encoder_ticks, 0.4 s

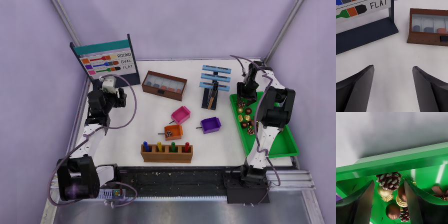R joints -9 124 97 -56 -2 -1, 406 -362 45, 12 2 -99, -13 -99 -4, 49. L joints 4 67 36 13 15 5, 379 291 195, 93 -19 -30, -21 -98 0, 64. Camera -157 29 973, 48 2 -88, 0 -100 -3
1943,3454,3153,1413,2028,2035,49,2091,2815,2461,2201,2222,2104,64

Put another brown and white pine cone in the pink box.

1945,3457,3138,1432,2024,2035,49,2091,2815,2461,2201,2222,2104,64
